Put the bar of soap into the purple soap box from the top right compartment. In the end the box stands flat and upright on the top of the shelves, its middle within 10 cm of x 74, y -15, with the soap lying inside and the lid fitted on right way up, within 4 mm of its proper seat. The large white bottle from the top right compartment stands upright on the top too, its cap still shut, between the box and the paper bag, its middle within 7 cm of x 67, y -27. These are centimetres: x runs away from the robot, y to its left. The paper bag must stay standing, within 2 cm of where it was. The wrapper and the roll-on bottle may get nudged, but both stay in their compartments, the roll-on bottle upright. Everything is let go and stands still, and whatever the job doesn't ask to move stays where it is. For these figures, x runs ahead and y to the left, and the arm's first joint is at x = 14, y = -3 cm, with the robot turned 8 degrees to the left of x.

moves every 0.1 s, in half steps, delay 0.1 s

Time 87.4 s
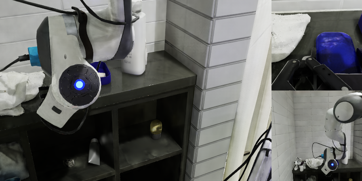C530 R454607435472550582595499533071e504475339

R501500498500500500460
R501500498500500500460
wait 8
R498468504
R495438511
R496404520
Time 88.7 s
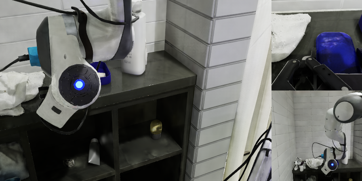C530 R454606435472550582595500533071e504474339

R499378530
R520394547498500499490
R542424560495502502490
R549456550496502500490
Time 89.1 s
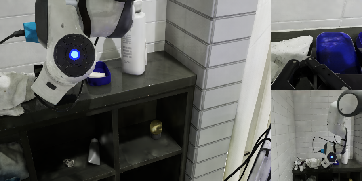C530 R452593440471549582594502533071e509468340

R556478559493506501490
R554488563491506505490
R542490551493504506490
R541488560493504508490
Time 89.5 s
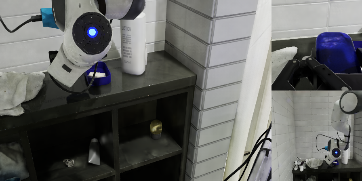C530 R460591449472552581595503531071e512465346

R538488565493504508490
R528488554493502508490
R538486546484502513490
R542486534478500517490
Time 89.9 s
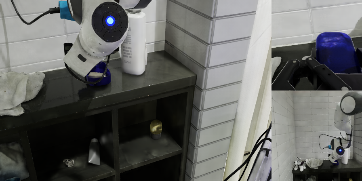C530 R467591458472554580596507529071e514465352

R534482522481500516490
R526482517485502516490e562468553
R512488507488502514490e557474547
R503498499491500511490
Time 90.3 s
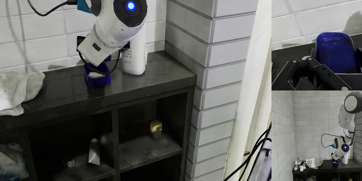C530 R473591462469559575595516527071e520463360

R503504497494498509490
R500510496
R497514492
R499516493e514500519
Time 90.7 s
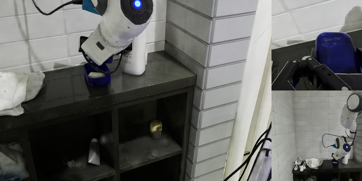C530 R474593461467561572594520526071e523462364

R500518496e515502521
R504516502
R507514503507500499490
R506512502507500499490
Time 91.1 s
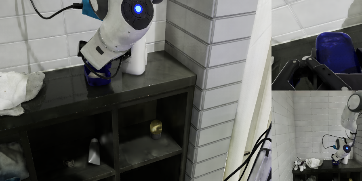C530 R473596460466562571594522526071e524463367

R503512499507500499490e509502515
R503508499507500499490e513500516
R505504504507500499490
R510498508507502499490
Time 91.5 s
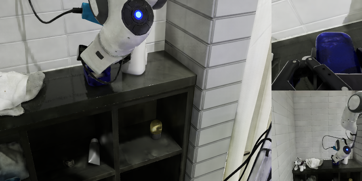C530 R472598458465562571594522527071e525463368

R509496510507502499490
R506494507507502499490
R506494507507502499490
R505496504
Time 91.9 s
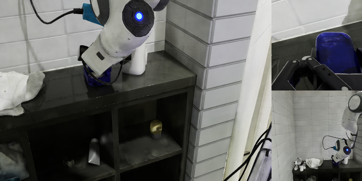C530 R473599459466561571594522527071e526463369

R506496502
R504496502
R502496501
R501496498
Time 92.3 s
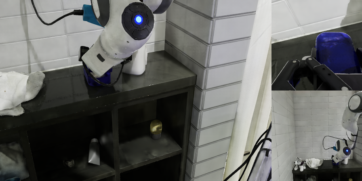C530 R474599460466560573594521526071e526463369

R499496497
R499496497
R501496498
R500496500
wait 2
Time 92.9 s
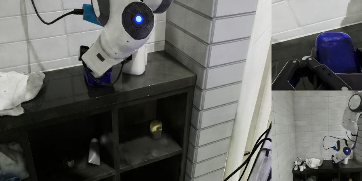C530 R474598460466560573594521526071e526463369

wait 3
R496502494
R489502489
R486502481
R485500474
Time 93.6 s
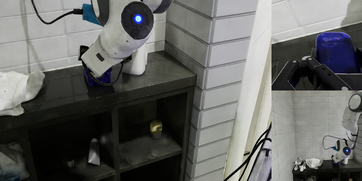C530 R473598459466560573594521526071e526463369

R486500471
R490498472e507490492
R492498473503498497490e507490494
R495498474
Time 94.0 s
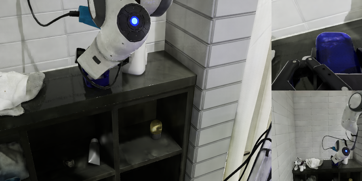C530 R471598455466560573594521526071e526462368

R498498480507500494490
R497500481507500492490
R492502482510500491490
R489504480512500492490
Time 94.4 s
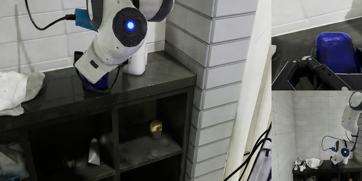C530 R471599453469559574595517527071e526461367

R486506481513498490490
R486506481513498490490
R489508485513500490490
R491510490513500490490
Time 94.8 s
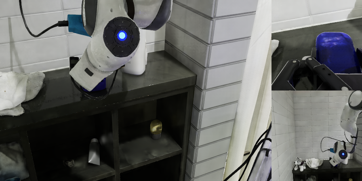C530 R470599450471556577595511528071e524461365

R493512491513500490490
R492514493512500492490
R492518493510500491490
R492520493509500493490
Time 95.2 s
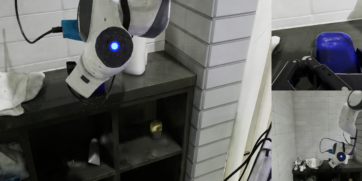C530 R469599448473553581596505528071e522462362

R493520495507498492490
R493522495507498494490
R494524498507500494490
R494526500506500496490
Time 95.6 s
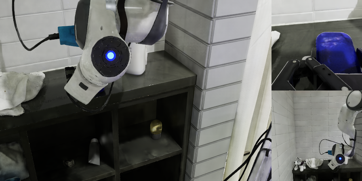C530 R469600446475551582596501529071e521463361

R493522501
R493524501
R492526503
R490524504
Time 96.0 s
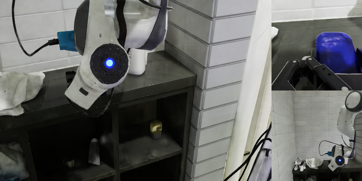C530 R469602446476550583596499528071e519464361

R490522504
R488522504
R488522504
R488522504
R488522504
R490522503
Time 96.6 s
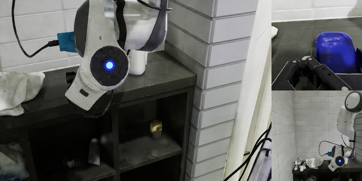C530 R469603446476550583596499529071e519465361

R493522501
R496522500
R496522498
R496522498
R496512498497500501517
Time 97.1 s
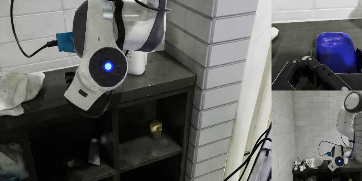C530 R468603446476549584596498529071e518465361

R496504498497500501517
R501486487497500501517
R503466477497500501510
R510446454
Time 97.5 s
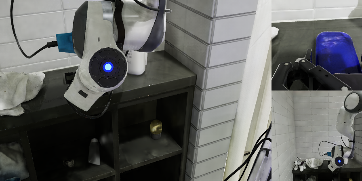C530 R468603446476549584596498529087e518465361

R518430434
R523432427
R525440434
R526452448
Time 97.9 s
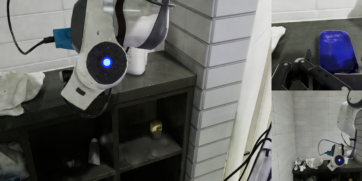C530 R469598439476550583596499529087e521460357

R524460462
R520466472
R514470476
R512470477
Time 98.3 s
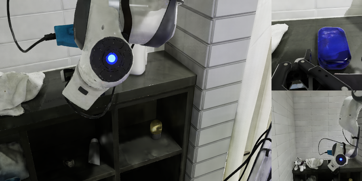C530 R471595433476551583596499529087e525456353

R510472476
R510472476
R508474481
R505474487
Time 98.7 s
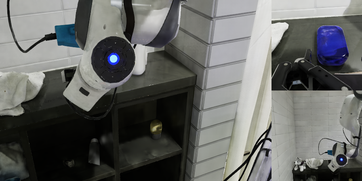C530 R472594431476551583596499528087e526455352

R504476491
R503478493
R503480493
R502480494
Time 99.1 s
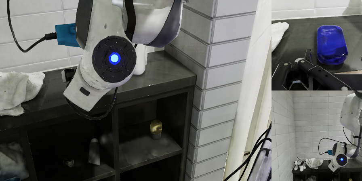C530 R473593430476551583596499528087e527454351

R502482494
R500486496
R502492496
hold
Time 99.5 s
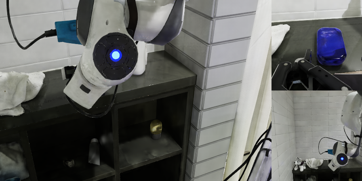C530 R473590429475550583596499529087e529453351

hold
R499504502
R497504501
R497504501
R497504501
R497504501
R497504501
R497504501
R497504501
R497504503
R497504503
R497504503
R497504503
hold
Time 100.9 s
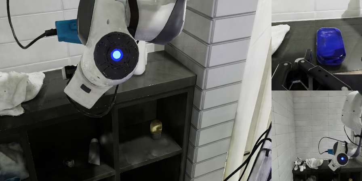C530 R473590429475550583596499529087e529452350

hold
hold
hold
hold
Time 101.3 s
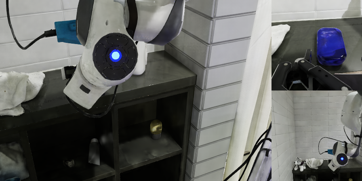C530 R473591430475550583596499529087e529453351

hold
hold
hold
hold
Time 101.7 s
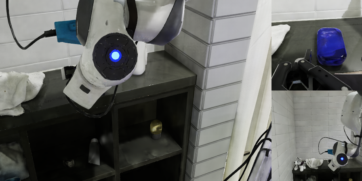C530 R473591430475550583596499529087e529453351

hold
hold
hold
hold
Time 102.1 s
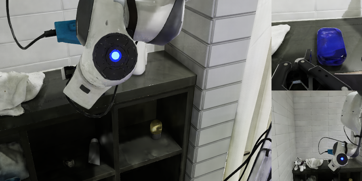C530 R473591430475550583596499529087e529453351

hold
hold
hold
hold
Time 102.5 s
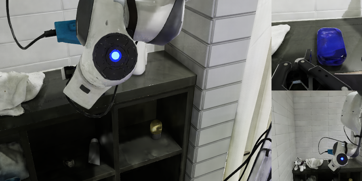C530 R473591430475550583596499529087e529453351

done
